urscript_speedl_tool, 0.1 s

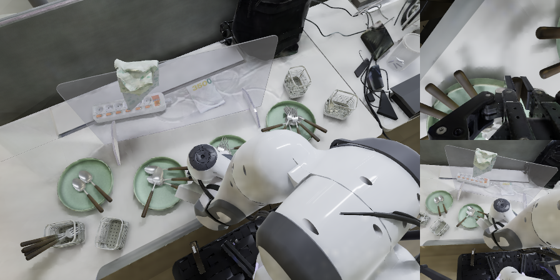R -11 945 229, 2 100 6, -93 -1 38, 15. Camera 1039, 0 92 38, 100 0 0

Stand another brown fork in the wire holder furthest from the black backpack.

speedl(in_tool([0.096, 0.079, -0.071, 0.01, 0.28, 0.12]), a=5)
rq_move(255)
